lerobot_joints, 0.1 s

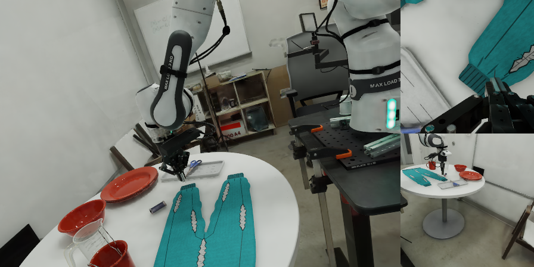R joints 3 44 -7 -106 5 150 38, 623 -44 60, -2 -1 -100, 70 71 -3, 1. Camera 346 679 439, 21 -93 -30, -95 -11 -30
{"j1.pos": 2.6, "j2.pos": 43.9, "j3.pos": -6.6, "j4.pos": -106.3, "j5.pos": 5.0, "j6.pos": 149.7, "j7.pos": 38.5, "grip.pos": 1}

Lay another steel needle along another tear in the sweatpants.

{"j1.pos": 6.1, "j2.pos": 37.8, "j3.pos": -7.1, "j4.pos": -116.5, "j5.pos": 8.1, "j6.pos": 154.3, "j7.pos": 46.3, "grip.pos": 1}
